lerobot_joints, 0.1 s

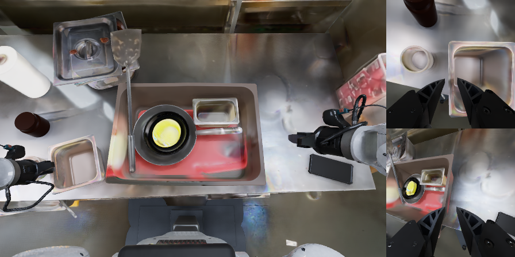R joints -23 23 20 -126 120 59 -6, 305 -324 252, 35 36 -87, 15 -93 -33, 26. L joints 89 38 -39 -120 -131 22 5, 234 460 120, 19 -1 -98, 29 -95 6, 37. Camera 136 -13 857, 32 -2 -95, 0 -100 2
{"right_j1.pos": -23.2, "right_j2.pos": 22.9, "right_j3.pos": 20.0, "right_j4.pos": -125.9, "right_j5.pos": 119.6, "right_j6.pos": 58.9, "right_j7.pos": -5.6, "right_grip.pos": 29, "left_j1.pos": 89.2, "left_j2.pos": 38.3, "left_j3.pos": -39.0, "left_j4.pos": -120.4, "left_j5.pos": -131.1, "left_j6.pos": 21.8, "left_j7.pos": 5.0, "left_grip.pos": 42}

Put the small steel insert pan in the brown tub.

{"right_j1.pos": -23.2, "right_j2.pos": 23.0, "right_j3.pos": 20.0, "right_j4.pos": -125.9, "right_j5.pos": 119.6, "right_j6.pos": 58.9, "right_j7.pos": -5.6, "right_grip.pos": 29, "left_j1.pos": 91.0, "left_j2.pos": 34.9, "left_j3.pos": -40.0, "left_j4.pos": -119.1, "left_j5.pos": -130.5, "left_j6.pos": 20.8, "left_j7.pos": 6.6, "left_grip.pos": 42}
